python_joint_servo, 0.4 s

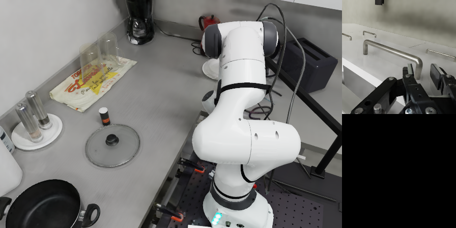R joints -68 57 -8 -117 -65 147 75, 11 -440 -74, -60 -2 -80, 79 9 -60, 32. Camera -7 456 984, 29 -64 -71, -91 -41 0
arm.servo_j([-1.179, 1.000, -0.147, -2.039, -1.137, 2.565, 1.313])
arm.gripper.move(0.032)

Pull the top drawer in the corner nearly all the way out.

arm.servo_j([-1.252, 0.732, -0.046, -2.171, -0.970, 2.495, 1.200])
arm.gripper.move(0.018)
